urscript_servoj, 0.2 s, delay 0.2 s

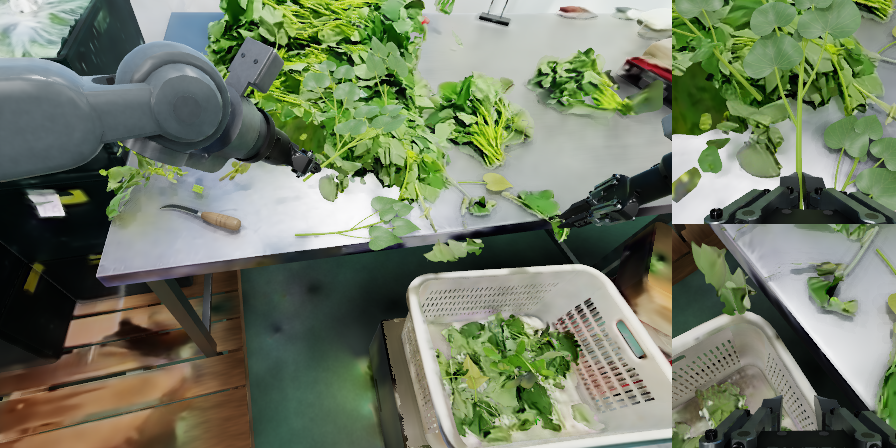R joints -142 -8 112 81 29 -24 -73, 476 -466 91, 24 31 -92, 86 -50 5, 26. L joints 130 41 -103 -112 -117 35 -22, 535 19 170, 48 -49 -73, -68 -73 4, 5. Camera 105 41 556, 62 -10 -78, -7 -100 7
servoj([-2.4777, -0.1442, 1.9482, 1.4065, 0.4986, -0.4102, -1.2797]) # right
rq_move(190) # right
servoj([2.2752, 0.7198, -1.7900, -1.9523, -2.0394, 0.6176, -0.3846]) # left
rq_move(243) # left

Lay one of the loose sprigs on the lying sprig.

servoj([-2.4328, -0.3671, 1.8763, 1.2591, 0.4336, -0.3633, -1.3012]) # right
servoj([2.2698, 0.7133, -1.6130, -1.8053, -1.5996, 0.5060, 0.1908]) # left
rq_move(252) # left
